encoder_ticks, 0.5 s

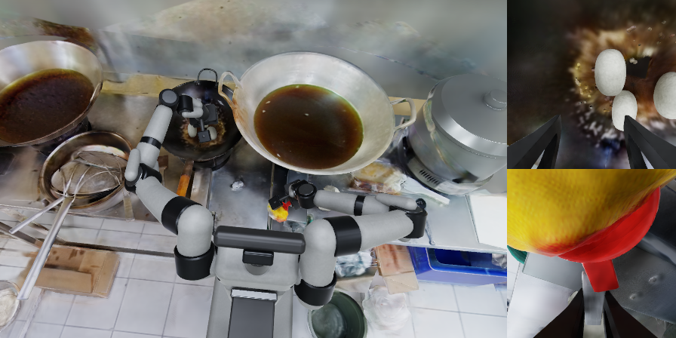R joints -60 60 -88 -133 -32 45 -68, 318 -144 120, 8 -14 -99, 89 45 1, 14. L joints -52 42 -25 -76 -52 -67 -59, 569 231 259, 34 -15 -93, -16 96 -22, 52. Camera -177 2 1185, 51 3 -86, 9 -100 1
1366,2730,1047,532,1683,2560,1272,14,1461,2531,1767,1178,1457,1290,1374,52

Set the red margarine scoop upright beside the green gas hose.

1361,2571,1035,623,1612,2473,1240,0,1461,2531,1767,1178,1457,1290,1374,52
